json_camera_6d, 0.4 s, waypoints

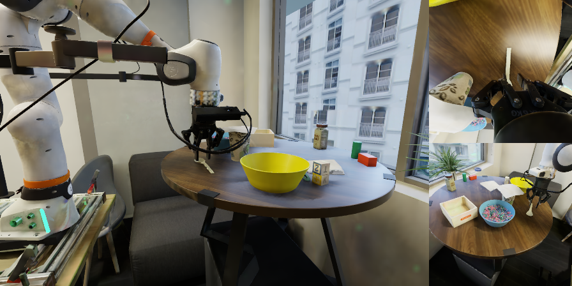R -39 43 750, -5 94 35, -93 9 -37, 35. Camera 243, -1 -98 -22
{"arm": {"position": [-0.039, 0.043, 0.750], "rotation": [0.374, 0.340, -0.863, -0.926, 0.086, -0.368], "gripper": 0.035}}

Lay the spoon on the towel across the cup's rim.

{"arm": {"position": [-0.032, 0.063, 0.750], "rotation": [0.371, 0.331, -0.868, -0.928, 0.093, -0.362], "gripper": 0.036}}
